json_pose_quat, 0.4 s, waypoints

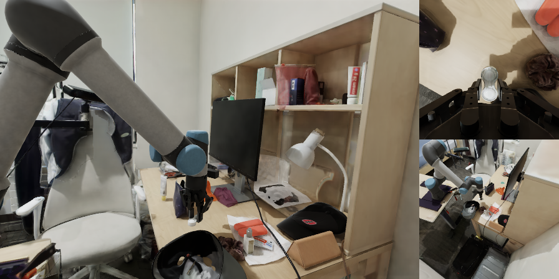R 565 109 82, -1 0 -100, 40 -92 0, 27. Camera 223 -483 451, 55 83 -14, 84 -55 3
{"arm": {"position": [0.565, 0.109, 0.082], "rotation": [0.002, -0.979, -0.204, 0.002], "gripper": 0.027}}

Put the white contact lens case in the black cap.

{"arm": {"position": [0.561, 0.091, 0.094], "rotation": [0.001, -0.979, -0.203, 0.002], "gripper": 0.000}}
